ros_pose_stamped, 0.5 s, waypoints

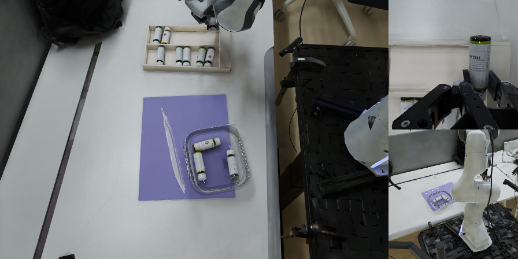R 431 -393 80, 1 -27 -96, -100 -3 0, 22. Camera 436 378 842, 3 -46 -89, -100 -7 0
pose: {position: {x: 0.4311, y: -0.3934, z: 0.0803}, orientation: {x: 0.712, y: -0.690, z: 0.096, w: 0.094}}
gripper: {position: 0.0224}

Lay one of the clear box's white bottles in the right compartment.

pose: {position: {x: 0.4323, y: -0.3935, z: 0.0695}, orientation: {x: 0.712, y: -0.689, z: 0.097, w: 0.096}}
gripper: {position: 0.0001}
